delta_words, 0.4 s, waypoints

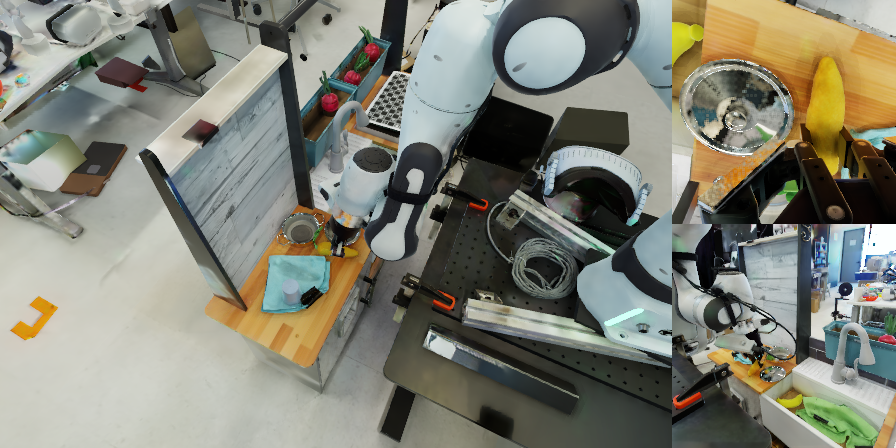R -1 831 488, -21 98 3, -14 0 -99, 21. Camera 854, 0 83 56, 100 0 0

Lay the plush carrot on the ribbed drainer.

R right 12 up 37 away 6 cw 1 close 21
